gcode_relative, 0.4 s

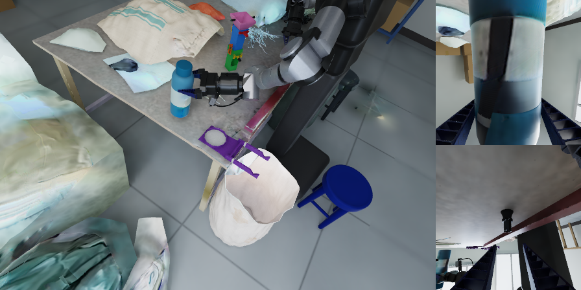R 237 -194 85, -42 56 -72, -81 -59 2, 43. L 299 625 192, 75 61 -25, -64 77 -1, 88. Camera -246 1158 868, 29 -51 -81, -72 -67 17

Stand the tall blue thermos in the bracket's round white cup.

T1 G91 G1 X0.0 Y0.0 Z0.0 A0.0 B0.0 C0.0 S42.3
T2 G91 G1 X-47.0 Y-5.4 Z3.8 A0.2 B0.6 C-0.3 S47.0
